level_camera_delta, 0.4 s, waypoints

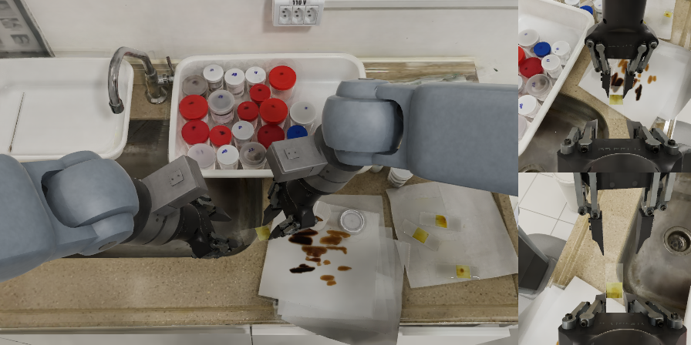R 17 736 249, -35 93 -14, -35 1 94, 24. L -42 703 234, 44 88 19, 38 1 -92, 42. Camera 836, 0 90 43, 100 0 0

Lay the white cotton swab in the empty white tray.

R500500500500500500490 L508500498500503501500
